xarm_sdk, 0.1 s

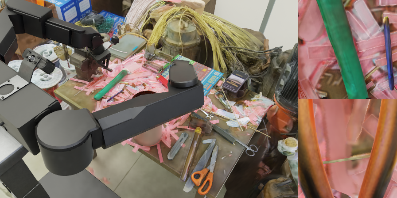R 583 -164 60, 0 0 -100, -44 90 0, 43. L 459 168 156, 20 -5 -98, -25 -97 0, 24. Camera -156 -570 930, 54 42 -73, 61 -79 0
right.set_servo_cartesian([583.2, -164.4, 59.6, 180.0, -0.1, -154.0])
right.set_gripper_position(367)
left.set_servo_cartesian([459.2, 167.9, 156.4, 180.0, -12.1, -14.3])
left.set_gripper_position(206)

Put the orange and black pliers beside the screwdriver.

right.set_servo_cartesian([585.2, -166.2, 61.3, 180.0, 0.4, -154.3])
right.set_gripper_position(0)
left.set_servo_cartesian([459.2, 167.8, 156.2, 180.0, -12.0, -14.4])
left.set_gripper_position(214)
